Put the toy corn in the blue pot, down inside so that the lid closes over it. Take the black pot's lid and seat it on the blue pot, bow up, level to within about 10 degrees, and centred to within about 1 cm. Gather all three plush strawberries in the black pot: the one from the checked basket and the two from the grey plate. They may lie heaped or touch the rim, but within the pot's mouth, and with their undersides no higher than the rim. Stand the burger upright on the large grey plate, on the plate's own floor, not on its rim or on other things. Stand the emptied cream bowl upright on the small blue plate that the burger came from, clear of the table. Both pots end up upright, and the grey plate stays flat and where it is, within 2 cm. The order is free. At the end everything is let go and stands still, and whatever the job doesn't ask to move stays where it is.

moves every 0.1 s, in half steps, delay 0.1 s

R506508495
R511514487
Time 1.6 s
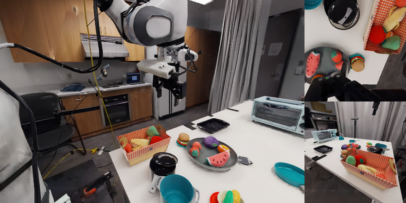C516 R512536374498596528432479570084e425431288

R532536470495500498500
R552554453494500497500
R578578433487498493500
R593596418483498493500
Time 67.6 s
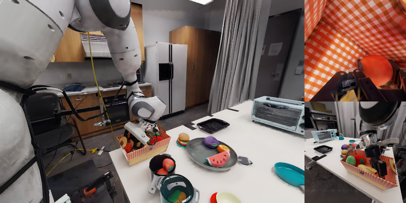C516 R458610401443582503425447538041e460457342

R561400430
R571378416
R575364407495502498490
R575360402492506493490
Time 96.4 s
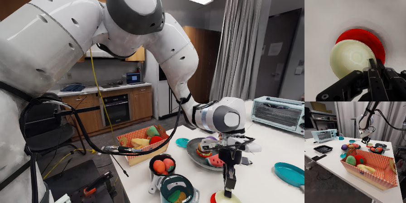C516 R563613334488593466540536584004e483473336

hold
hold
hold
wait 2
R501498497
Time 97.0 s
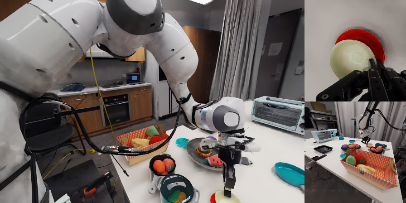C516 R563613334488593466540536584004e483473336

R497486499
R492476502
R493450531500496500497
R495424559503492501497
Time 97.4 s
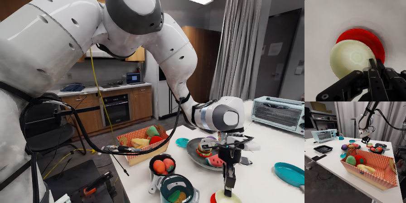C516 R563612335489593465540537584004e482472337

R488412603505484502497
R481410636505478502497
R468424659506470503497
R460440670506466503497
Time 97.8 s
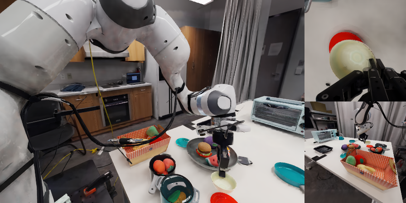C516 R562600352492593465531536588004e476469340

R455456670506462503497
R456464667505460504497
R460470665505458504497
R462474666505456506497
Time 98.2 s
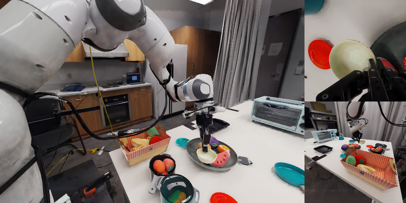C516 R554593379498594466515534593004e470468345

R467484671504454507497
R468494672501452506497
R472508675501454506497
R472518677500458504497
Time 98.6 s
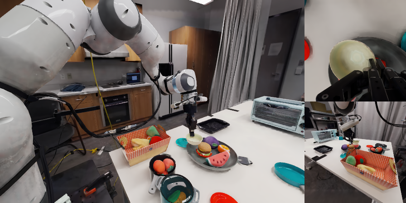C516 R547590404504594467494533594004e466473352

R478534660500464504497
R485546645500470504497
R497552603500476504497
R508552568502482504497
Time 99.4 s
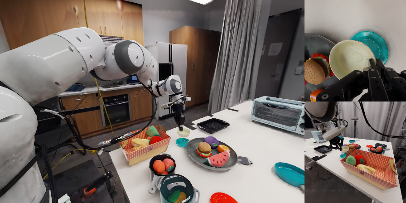C516 R541599429510594466479535591004e466494362

R511496508505494504497
R510498506503494505497
R507500505503496505497
R502504504
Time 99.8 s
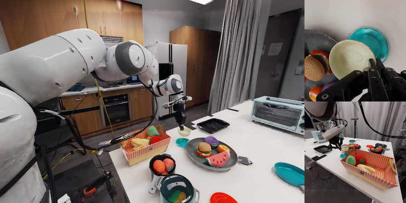C516 R542598429510594467477535591004e467494361

R499504503
R496504502
R495502503
R496500502
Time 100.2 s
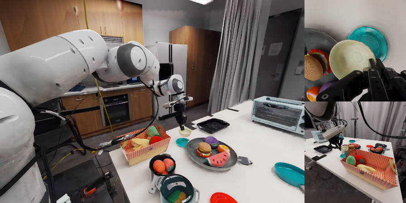C516 R543599429508594468476533591004e468495361

hold
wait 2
R503512510505500502497
R507526521508500503497
R507548521511500503497
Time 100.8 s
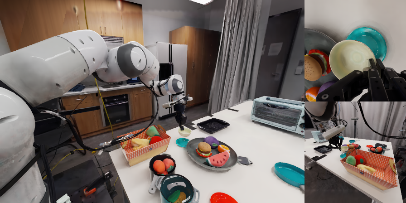C516 R542599430508594468475533591004e468496361

R506568520512500505497
R506572515511500503497
R507566517510500502497
R500548509509500500497
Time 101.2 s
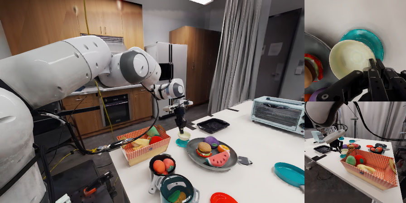C516 R542608430506595470475531592004e470501361

R493534504509500500497
R493518504508500498497
R494510501506500499497
R494502501506500499497
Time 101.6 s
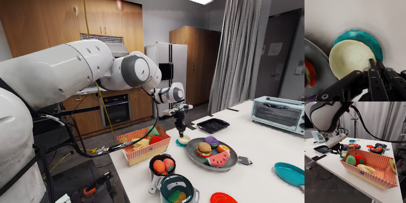C516 R542612430506595471475530592004e470503361

R495500503
R494498501
R494498501
R492498497
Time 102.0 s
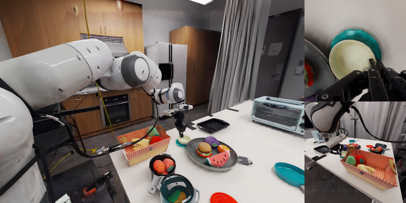C516 R543612432507596473475528593004e470502361

R489500492
R490504489
R493506490
R496506493
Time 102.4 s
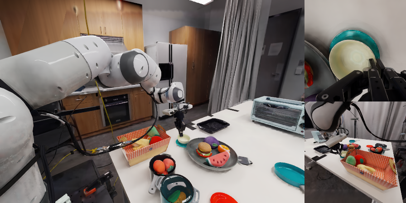C516 R541612431506596474475527593004e469500361

R500504496
hold
R504500500
R505498502
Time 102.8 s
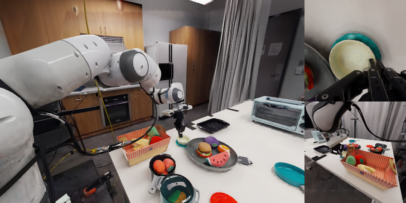C516 R541612430506596473475527593004e469500361

R505500502
R505500502500500500523
R505500502500500500523
R504500503500500500521
R504500503500500500512
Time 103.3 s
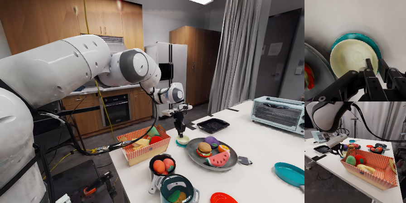C516 R541612430506596473475527593023e469499361

hold
hold
hold
hold
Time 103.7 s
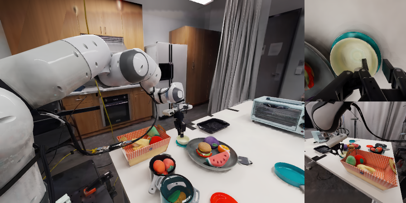C516 R541612431506596474475527593027e469500361

R499504498
R499504498
R499504498
hold
R495488498
R490472498
R488430506505500502500
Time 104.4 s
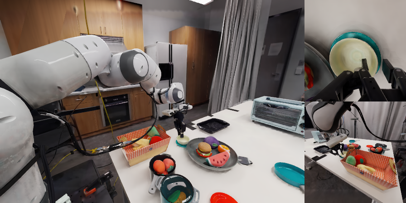C516 R541612431506596474475527593027e469498361

R485392515513500504500
R484358513531500508540
R479340504546500514540
R483366493543500514540
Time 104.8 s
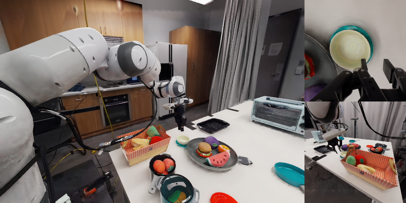C516 R543600436505598483474518595033e469492359

R480396483533500512540
R473442483520500508538
R467478488511500503530
R468498494505498502521
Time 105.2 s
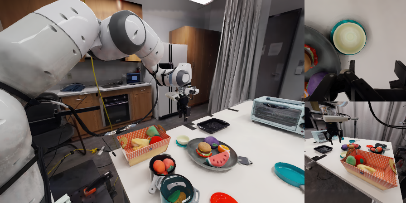C516 R544584435500600498475502597072e469477352

R471504497504498500512
R478500498
R483494498
R483494493
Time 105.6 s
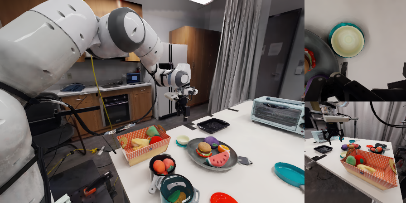C516 R542584436501600500474500597084e469475351

R485498488
R490504485
R495508487
R502508490
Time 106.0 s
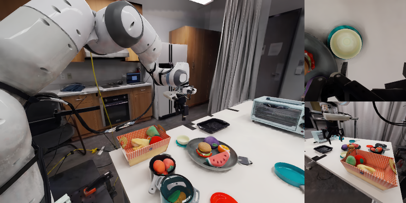C516 R540583435500600501474499597084e468472350

R504506495
R505504502
R505500504
R503500505
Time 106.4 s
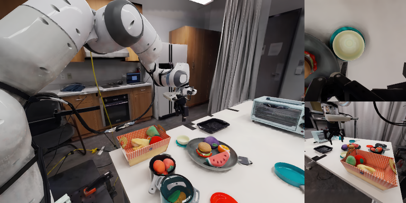C516 R540584434500600500474500596084e468472350

R503500505
R505500504
R505500504
R505500504
R504502503
R504502503
R503504501
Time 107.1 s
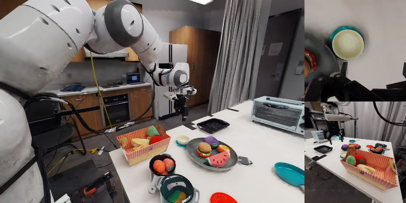C516 R540584435500600500474500596084e468472350

R503504501
R501504502
R501504502
hold
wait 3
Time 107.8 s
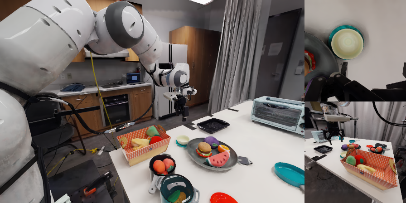C516 R541584435501600500473500596084e468473350

hold
R498498496
R498500496
R498500496
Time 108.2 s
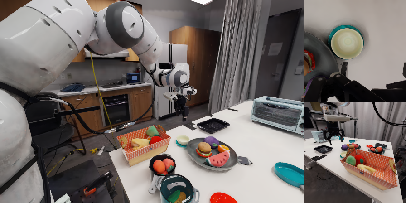C516 R541584435501600500474500596084e468473350

R498500496
R498500496
hold
hold
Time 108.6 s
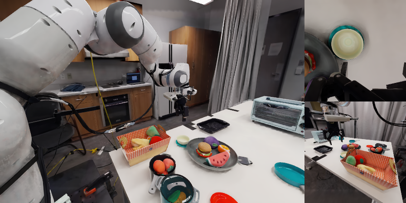C516 R541584435500600500474500597084e468473350

hold
hold
hold
hold
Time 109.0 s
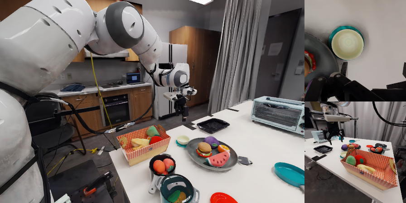C516 R541584435500600500474500597084e468473350

done
